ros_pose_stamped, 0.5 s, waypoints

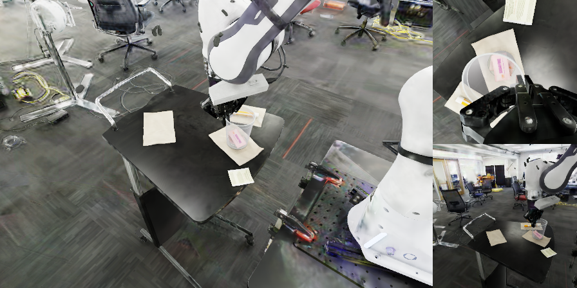R 461 -10 124, -5 -6 -100, 57 82 -8, 4. Camera 147 475 624, 40 -56 -72, -81 -58 0
pose: {position: {x: 0.4614, y: -0.0102, z: 0.1236}, orientation: {x: -0.301, y: -0.953, z: 0.037, w: 0.017}}
gripper: {position: 0.0035}

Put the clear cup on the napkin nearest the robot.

pose: {position: {x: 0.4714, y: -0.0162, z: 0.1218}, orientation: {x: -0.298, y: -0.953, z: 0.046, w: 0.016}}
gripper: {position: 0.0003}
